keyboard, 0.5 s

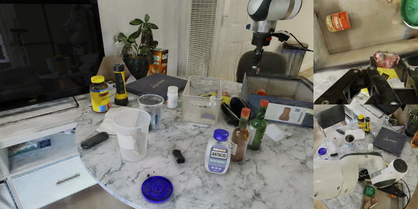R 458 282 922, 0 100 -1, -50 -1 -87, 34. Camera 458, 0 45 89, 100 0 0

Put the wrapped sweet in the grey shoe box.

> d13 f107 w5 e1 x34
